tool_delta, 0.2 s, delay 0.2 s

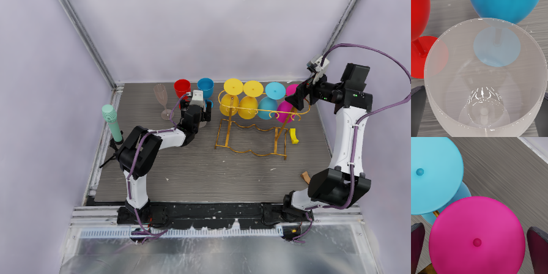R 317 623 539, -60 39 70, 72 -11 68, 87. L -63 850 636, 10 28 95, 99 2 -11, 86. Camera 973, -3 87 49, 100 3 0

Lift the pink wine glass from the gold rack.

R500500500500500500495 L500500500500500500501
